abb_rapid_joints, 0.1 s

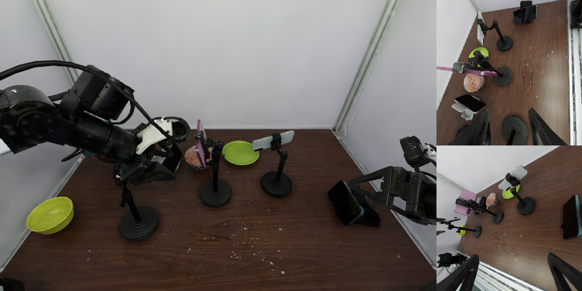R joints 23 30 49 -54 -11 35, 173 -294 252, 67 49 -56, 13 -82 -57, 94. L joints -45 78 79 -49 13 34, 237 113 263, 30 -62 -73, -95 -19 -23, 55. Camera -88 6 583, 77 0 -63, 0 -100 0
T_ROB_R: MoveAbsJ [23.3,30.1,49.0,-53.8,-11.0,35.4], vmax, fine, tool0;
T_ROB_R: g_MoveTo 94.2;
T_ROB_L: MoveAbsJ [-45.3,78.4,79.1,-49.0,12.6,34.1], vmax, fine, tool0;
T_ROB_L: g_MoveTo 55.0;

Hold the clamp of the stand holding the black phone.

T_ROB_L: MoveAbsJ [-40.2,74.6,82.5,-56.1,16.7,45.6], vmax, fine, tool0;
T_ROB_L: g_MoveTo 54.1;
